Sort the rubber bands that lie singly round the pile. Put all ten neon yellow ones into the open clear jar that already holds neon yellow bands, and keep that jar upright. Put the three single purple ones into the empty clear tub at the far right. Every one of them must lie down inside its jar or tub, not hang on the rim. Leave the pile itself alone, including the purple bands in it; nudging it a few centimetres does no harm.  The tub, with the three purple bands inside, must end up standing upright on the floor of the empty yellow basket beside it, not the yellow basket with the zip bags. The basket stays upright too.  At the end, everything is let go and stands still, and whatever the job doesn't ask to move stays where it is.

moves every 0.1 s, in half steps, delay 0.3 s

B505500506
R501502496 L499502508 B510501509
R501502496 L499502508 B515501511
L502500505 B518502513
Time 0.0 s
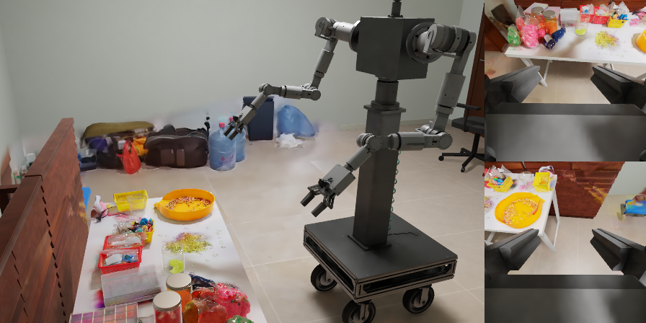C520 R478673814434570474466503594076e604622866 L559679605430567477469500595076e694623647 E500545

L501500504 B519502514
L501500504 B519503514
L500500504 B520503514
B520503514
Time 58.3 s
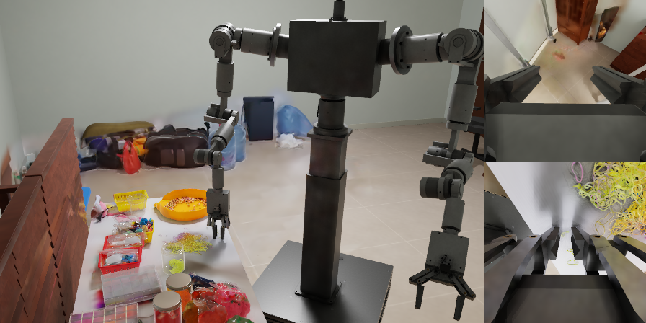C520 R476733650500600500402500518018e489619720 L619679462466567434411500546076e686623586 E500545

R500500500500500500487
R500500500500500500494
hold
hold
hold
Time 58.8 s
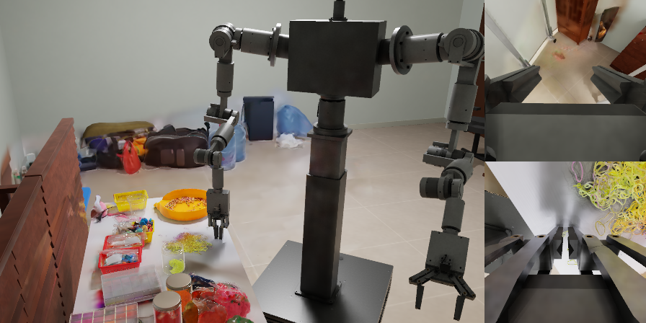C520 R476733650500600500402500518007e489619720 L619679462466567434411500546076e686623586 E500545

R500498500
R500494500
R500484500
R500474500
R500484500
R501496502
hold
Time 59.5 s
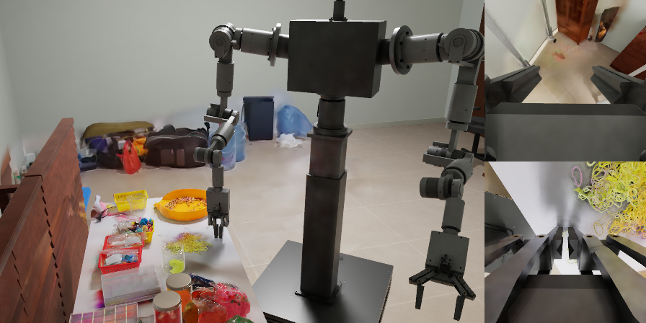C520 R476730649500600500402500518007e489619721 L619679462466567434411500546076e686623586 E500545

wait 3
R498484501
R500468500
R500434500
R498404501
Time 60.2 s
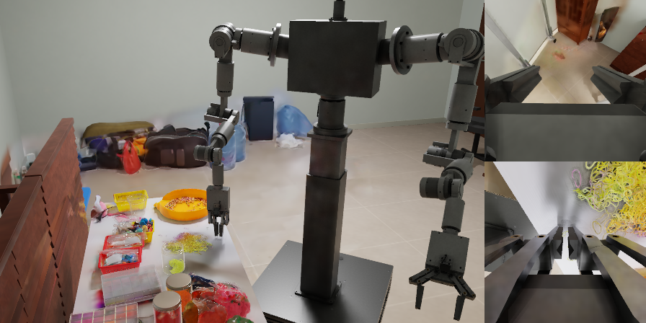C520 R477728650500600500402500518007e490619722 L619679462466567434411500546076e686623586 E500545

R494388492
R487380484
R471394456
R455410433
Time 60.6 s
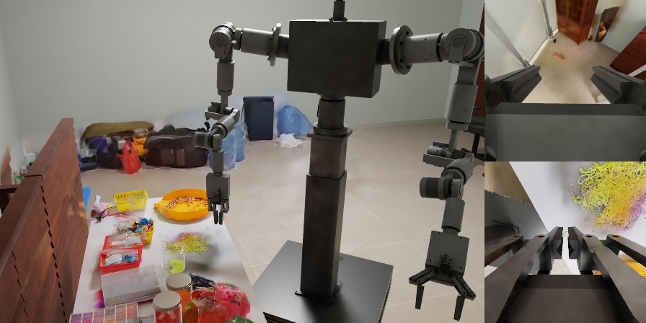C520 R477709650500600500402500518007e489619721 L619679462466567434411500546076e686623586 E500545

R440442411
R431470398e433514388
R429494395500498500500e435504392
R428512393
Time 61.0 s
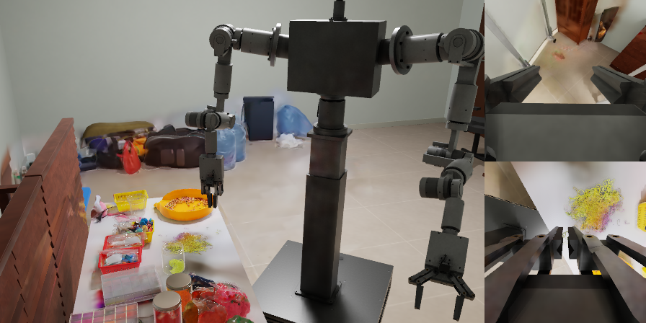C520 R468690637500600500402500518007e481622707 L618680462466567434412500547076e685623586 E500545

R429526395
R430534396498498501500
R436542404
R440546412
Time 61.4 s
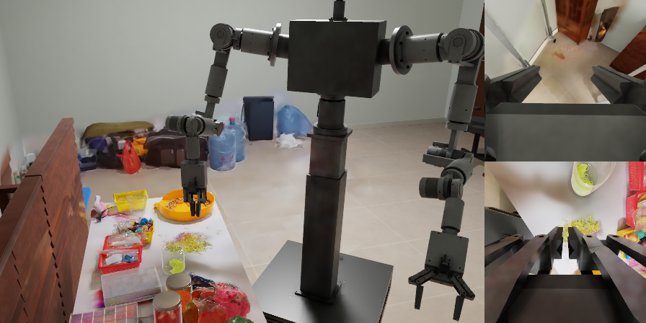C520 R453692615501600501401501517007e470622685 L618680462466567434412500547076e685623586 E500545

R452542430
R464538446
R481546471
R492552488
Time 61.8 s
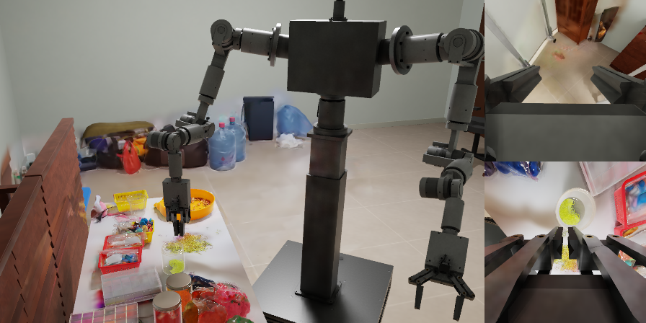C520 R441702596500600500401500516007e463618669 L618680462466567434412500547076e685623586 E500545

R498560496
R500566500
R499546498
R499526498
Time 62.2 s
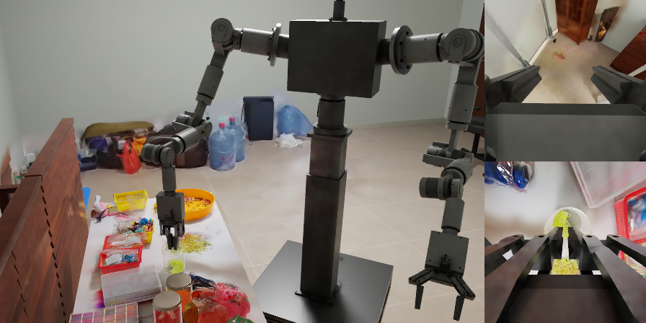C520 R437714593500600500401500517007e462616663 L618680462466567434411500547076e685623586 E500545

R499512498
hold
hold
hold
